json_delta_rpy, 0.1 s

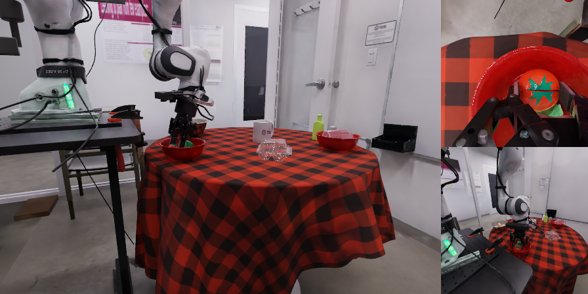R 321 -146 42, -32 -9 -94, -26 97 0, 56. Camera 128 -961 248, 39 89 -24, 91 -41 0

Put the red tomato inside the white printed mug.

{"arm": {"position": {"x": 3.0, "y": 0.1, "z": 22.2}, "grip": 0.18}}
